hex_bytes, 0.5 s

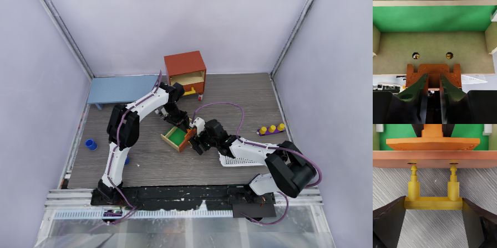R 51 878 413, -57 67 47, 63 0 78, 67. L -10 842 462, 31 92 -24, 63 -1 78, 16. Camera 929, -1 86 51, 100 1 0

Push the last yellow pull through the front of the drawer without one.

80A804808800800800B597FA7FC7FB7EA7FD804FFF
